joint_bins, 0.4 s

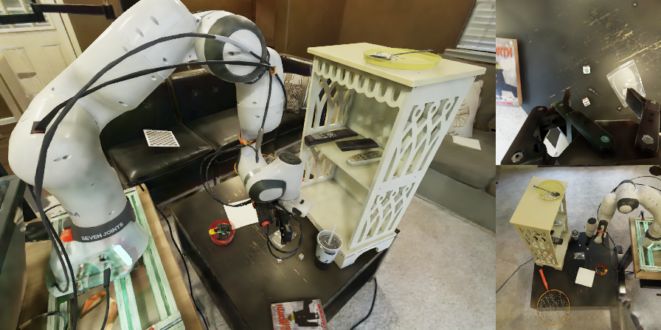R joints -6 54 -1 -123 8 178 9, 482 -62 170, 0 1 -100, 38 93 0, 74. Camera 82 -498 900, 42 70 -58, 85 -52 -1

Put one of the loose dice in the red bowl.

128 148 127 145 128 129 129 222
